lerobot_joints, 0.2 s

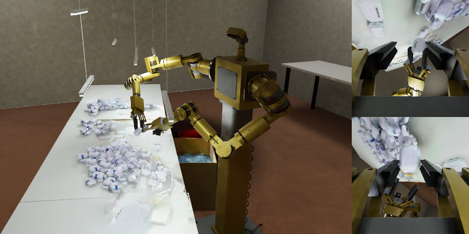R joints -23 40 21 -75 113 54 78, 531 -152 118, 15 75 -64, -76 -33 -56, 42. L joints 39 89 -52 -83 -47 66 -144, 497 -59 131, 23 -81 -54, 94 4 34, 56. Camera 939 1613 851, -32 -88 -34, -94 34 0
{"right_j1.pos": -23.0, "right_j2.pos": 39.6, "right_j3.pos": 20.6, "right_j4.pos": -75.1, "right_j5.pos": 113.1, "right_j6.pos": 54.5, "right_j7.pos": 78.4, "right_grip.pos": 46, "left_j1.pos": 38.7, "left_j2.pos": 89.4, "left_j3.pos": -51.7, "left_j4.pos": -82.7, "left_j5.pos": -46.5, "left_j6.pos": 66.4, "left_j7.pos": -144.0, "left_grip.pos": 62}

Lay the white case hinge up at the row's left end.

{"right_j1.pos": -23.7, "right_j2.pos": 38.9, "right_j3.pos": 20.6, "right_j4.pos": -76.0, "right_j5.pos": 114.8, "right_j6.pos": 53.4, "right_j7.pos": 81.8, "right_grip.pos": 0, "left_j1.pos": 38.4, "left_j2.pos": 90.0, "left_j3.pos": -51.4, "left_j4.pos": -81.7, "left_j5.pos": -46.3, "left_j6.pos": 65.8, "left_j7.pos": -143.7, "left_grip.pos": 63}
